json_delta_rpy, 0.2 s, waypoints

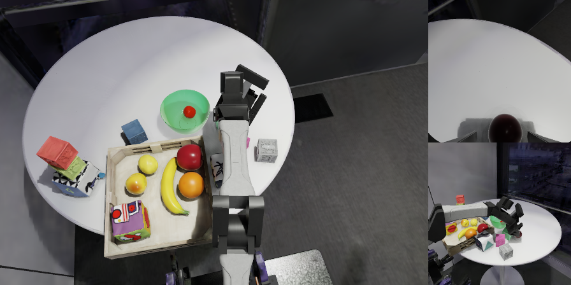R 633 -200 50, 62 -48 -62, -70 -70 -16, 69. Camera 150 1 766, 47 -12 -88, -25 -97 0

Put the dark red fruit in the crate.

{"arm": {"position": {"x": -0.5, "y": -3.5, "z": -12.1}, "rotation": {"roll": 0.3, "pitch": 1.3, "yaw": -0.1}}}
